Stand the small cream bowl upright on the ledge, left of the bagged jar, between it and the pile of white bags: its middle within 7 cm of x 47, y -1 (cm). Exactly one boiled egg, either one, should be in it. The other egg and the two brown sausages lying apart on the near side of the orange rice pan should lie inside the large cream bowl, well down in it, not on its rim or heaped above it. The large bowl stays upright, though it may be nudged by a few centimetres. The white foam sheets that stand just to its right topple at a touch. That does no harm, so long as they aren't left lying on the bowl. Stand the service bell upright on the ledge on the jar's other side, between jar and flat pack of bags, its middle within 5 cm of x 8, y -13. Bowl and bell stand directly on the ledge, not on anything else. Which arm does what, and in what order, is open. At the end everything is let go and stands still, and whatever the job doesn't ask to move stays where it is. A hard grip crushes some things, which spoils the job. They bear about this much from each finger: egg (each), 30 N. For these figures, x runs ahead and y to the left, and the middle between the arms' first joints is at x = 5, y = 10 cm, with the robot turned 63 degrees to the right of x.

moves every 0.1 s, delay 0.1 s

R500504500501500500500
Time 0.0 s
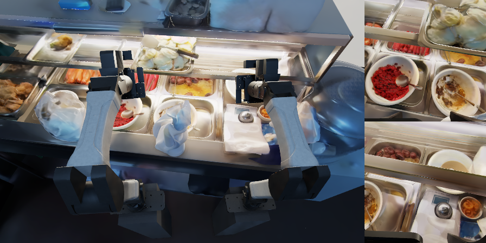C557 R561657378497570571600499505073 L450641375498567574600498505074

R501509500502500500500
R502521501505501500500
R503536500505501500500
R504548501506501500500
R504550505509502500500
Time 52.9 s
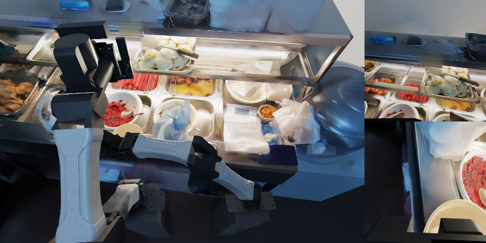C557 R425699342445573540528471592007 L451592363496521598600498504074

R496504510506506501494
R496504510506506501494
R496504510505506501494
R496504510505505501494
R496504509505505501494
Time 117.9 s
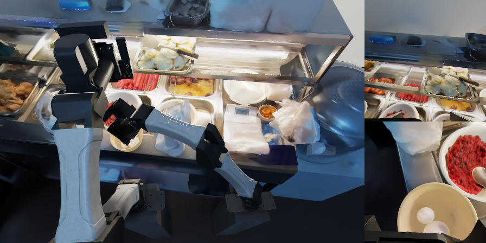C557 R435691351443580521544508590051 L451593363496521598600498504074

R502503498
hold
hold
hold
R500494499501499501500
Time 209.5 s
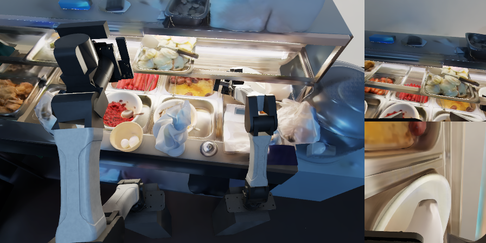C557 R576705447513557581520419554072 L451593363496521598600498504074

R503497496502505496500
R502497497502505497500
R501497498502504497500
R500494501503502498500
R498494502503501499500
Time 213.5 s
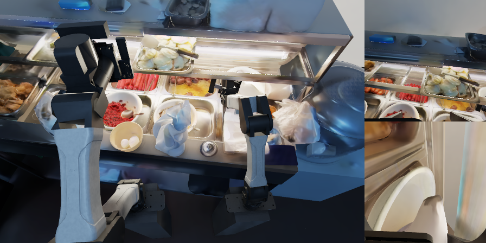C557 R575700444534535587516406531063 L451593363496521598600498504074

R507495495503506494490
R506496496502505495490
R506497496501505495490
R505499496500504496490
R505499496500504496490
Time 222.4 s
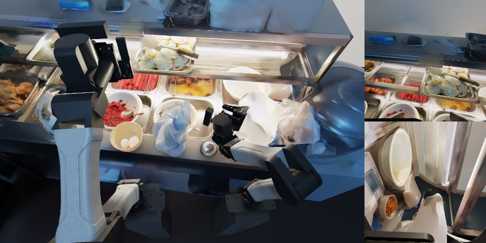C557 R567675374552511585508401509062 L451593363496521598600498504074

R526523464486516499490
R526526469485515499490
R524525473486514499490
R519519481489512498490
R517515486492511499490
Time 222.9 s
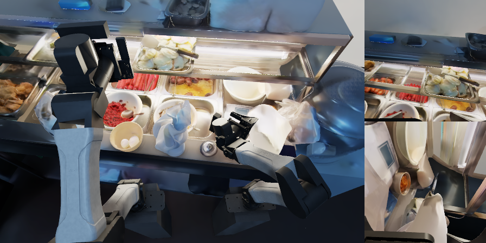C557 R575682363563523574512403520062 L451593363496521598600498504074

R514512489494510500490
R512509492495509500490
R509510495495507500490
R507509499496505499490
R505510500496504499490
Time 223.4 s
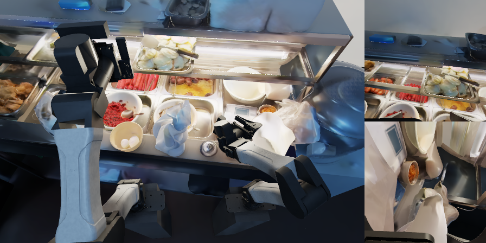C557 R579687359568528568516404523062 L451593363496521598600498504074

R504512501496503499490
R503514501495503499490
R503514501495503499490
R503514501495502499490
R503513500495502499490
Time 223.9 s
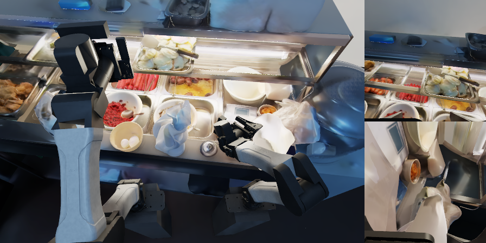C557 R580688359569528567517404524062 L451593363496521598600498504074

R503512500495502499490
R503512500495502498490
R503511500495502498490
R503511500495502498490
R503510500496502498490
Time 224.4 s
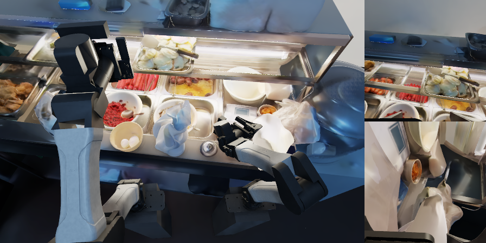C557 R580689359569529567517404524062 L451593363496521598600498504074

R503510500496502498490
R503507500497501499490
R502503500
hold
hold
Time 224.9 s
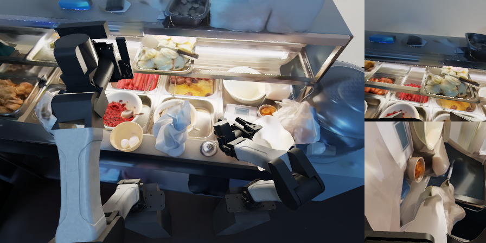C557 R581691359570530565516405527062 L451593363496521598600498504074

hold
R500501500499500500514
R500501500499500500513
R500501500499500500511
hold
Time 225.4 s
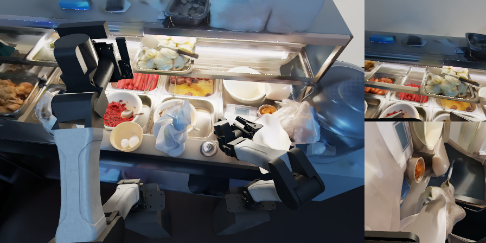C557 R580691359570530565516405527075 L451593363496521598600498504074

hold
hold
hold
R498500500
R497500500501499501500
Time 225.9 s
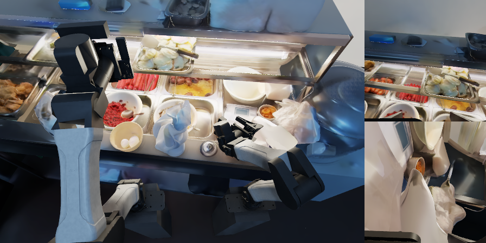C557 R581691359570530565516405527075 L451593363496521598600498504074

R492500501502499502500
R488499502504498503500
R483498503505497505500
R479496504507496507500
R476494506510495510500
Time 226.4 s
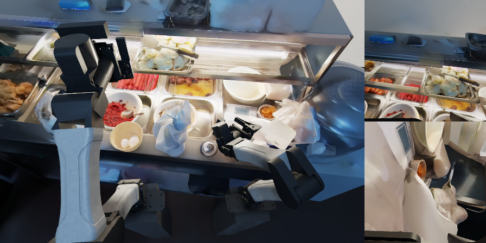C557 R578693359568531566518405526075 L451593363496521598600498504074

R474492507513495512500
R472490507515495516500
R471487507517494519500
R472484507518494523500
R473483506518493524500
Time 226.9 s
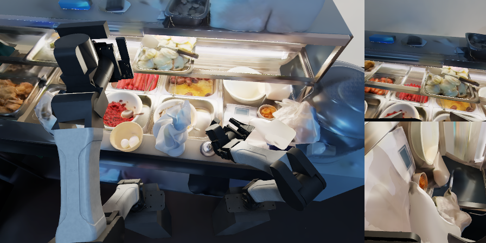C557 R570692360559531574530406516075 L451593363496521598600498504074

R479486505513495519500
R479487505512494519500
R478486504512493520500
R477484504513492521500
R477484503513492521500
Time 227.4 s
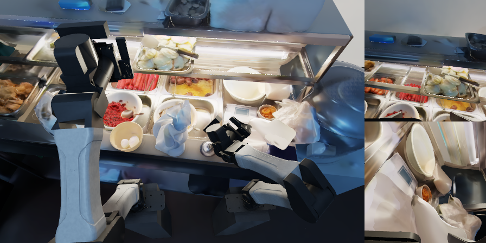C557 R564689360548532582550413505075 L451593363496521598600498504074

R481488502510494517500
R484491502508495514500
R488494502506496510500
R490494502505497508500
R491494501504497506500
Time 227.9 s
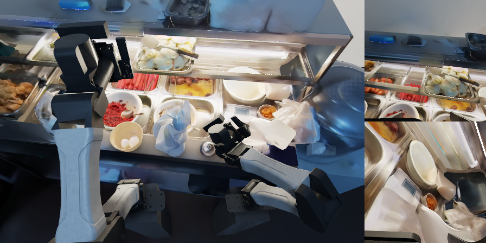C557 R560687361540532586561421501075 L451593363496521598600498504074

R492494501504497506500
R493494501504497505500
R493494501504498505500
R494495501503498504500
R496498501502499503500
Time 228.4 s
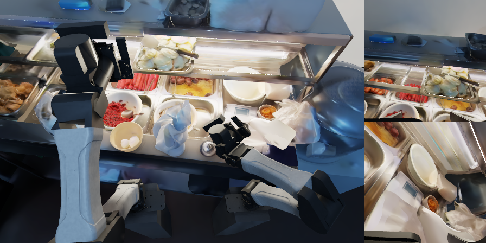C557 R559686361537531587564423500075 L451593363496521598600498504074

R498498501
R499498501
hold
hold
hold
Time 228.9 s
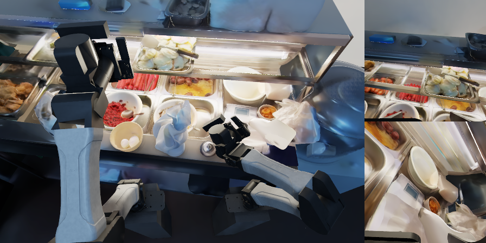C557 R558686361536531588566425500075 L451593363496521598600498504074

R498498499500498501500
R495498498500496503500
R490496496500492506500
R487496494499488508500
R484498491497484510494
R481501488495481510495
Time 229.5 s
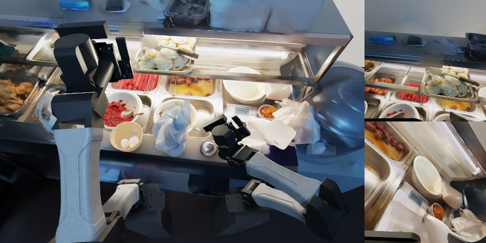C557 R554682360525530592573432502072 L451593363496521598600498504074

R479504486493479510500
R478507486492478509500
R477507485492477510495
R476507484492477510495
R475507482492477510495
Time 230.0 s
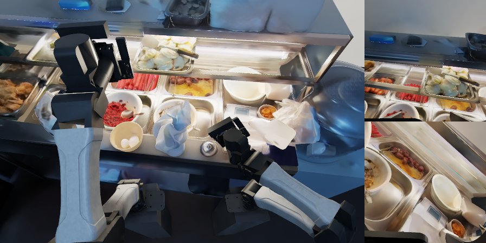C557 R546678356494531595582447523064 L451593363496521598600498504074

R474507481491477510500
R472508477489477510500
R470507475488477510500
R467505470487478510500
R466501467487478511500
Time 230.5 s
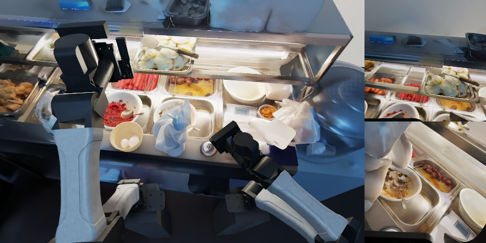C557 R535677349462534586579464549063 L451593363496521598600498504074

R465500464486479510500
R464501462485480508500
R474503469486485505500
R475503471486487504500
R474505472486488502500
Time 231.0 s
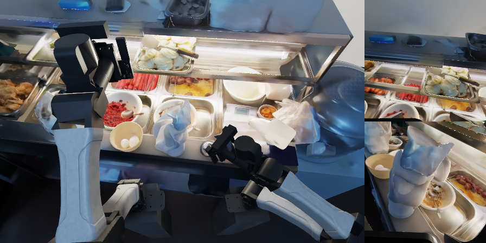C557 R522674337436535569567482572063 L451593363496521598600498504074

R473506473487488501500
R470505475487488500500
R469504478489489499500
R464500478490488500500
R460497482492489499500
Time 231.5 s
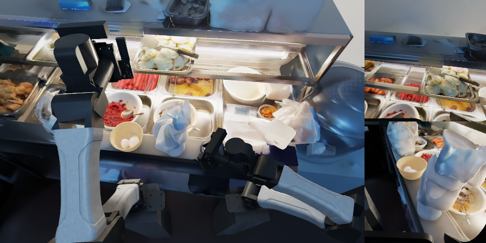C557 R510675326424541550553494585063 L451593363496521598600498504074

R457492488495490500500
R454487491497491501500
R466487496499494502500
R465487498499494502500
R462487499499494500500
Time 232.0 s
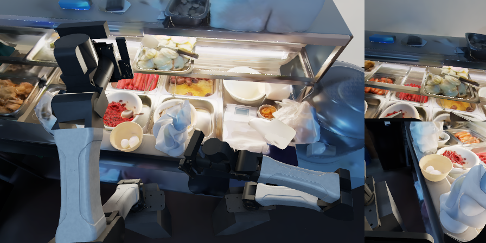C557 R495676320420548536540499592063 L451593363496521598600498504074

R453486499499493499500
R462489499500495500500
R465494502499497499500
R463492505499498498500
R454491508499498497500
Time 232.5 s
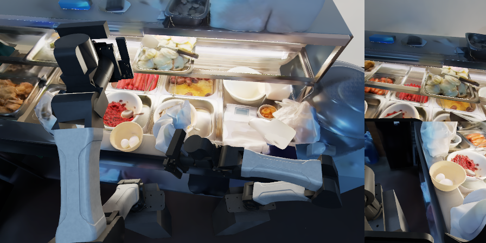C557 R481673318418550529533499594063 L451593363496521598600498504074

R463494506499498498500
R466496508499500497500
R464498510498501496500
R457498513498502494500
R470504511498502493500
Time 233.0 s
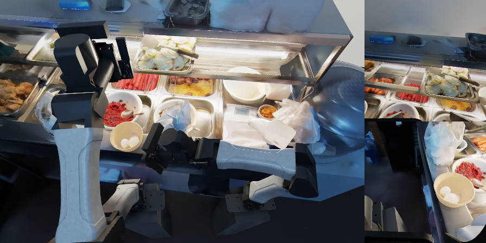C557 R465669321418551527531500595063 L451593363496521598600498504074

R474509512497503491500
R474513514497504489500
R466513518497504488500
R479516514497504489500
R486524518496505487500
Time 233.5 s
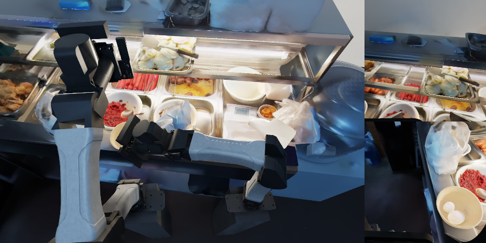C557 R448666325420553526532501595063 L451593363496521598600498504074

R488531524494506485500
R482532530493507485500
R488541536492508484494
R498548539490508482494
R503549536490507482500
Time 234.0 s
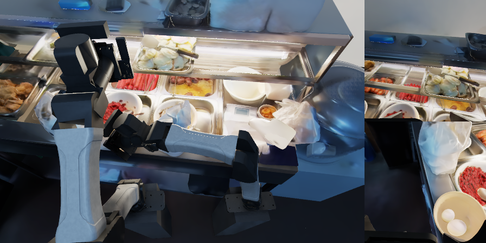C557 R438671332426561527537503593056 L451593363496521598600498504074

R503548533489506483500
R505545527490505484500
R505541523490504486500
R507536517491503487500
R508533515492503489500
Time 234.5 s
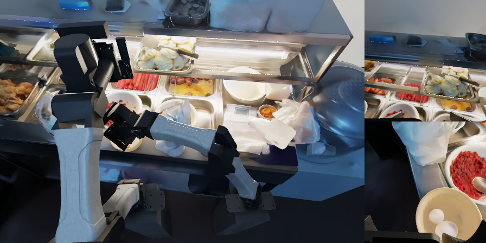C557 R434681344436572527543506590056 L451593363496521598600498504074

R509531513493503489500
R509530511493503490500
R509529511494503490500
R509528510494503490500
R509527510494502491500
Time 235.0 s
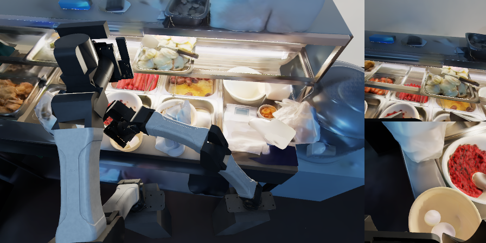C557 R433685348440576525546507589056 L451593363496521598600498504074

R509526510495502491500
R510527510495502491500
R510526509495502491500
R510525507495502492500
R511524505496502492500
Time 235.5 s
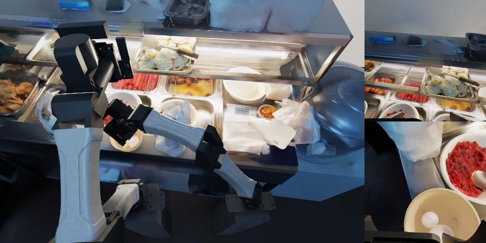C557 R432687350441577524546508588056 L451593363496521598600498504074

R511522505496502493500
R510522505496502493500
R510522505496502493500
R509520504497502494500
R507514503498501496500
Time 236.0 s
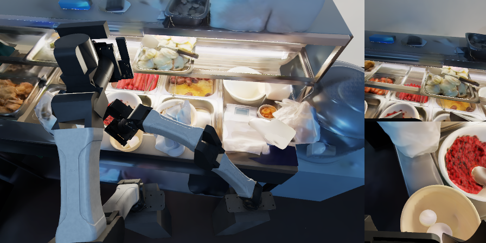C557 R434690351445580523548508587056 L451593363496521598600498504074

R503505500
hold
hold
hold
hold
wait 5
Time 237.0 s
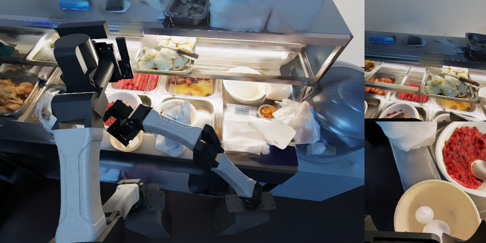C557 R435693352447582522549508587056 L451593363496521598600498504074

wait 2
R500498501
R497501502
R495503503
R489509505501500501496
R484515508
